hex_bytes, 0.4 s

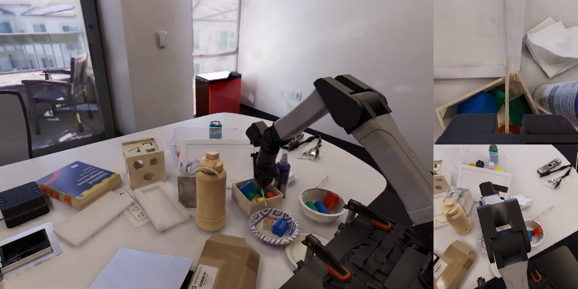R 167 552 767, 1 87 50, 100 0 -1, 2. Camera 625, 1 45 89, 100 -2 0

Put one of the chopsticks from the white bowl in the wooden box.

7E97FB81F8017F77FBFFF
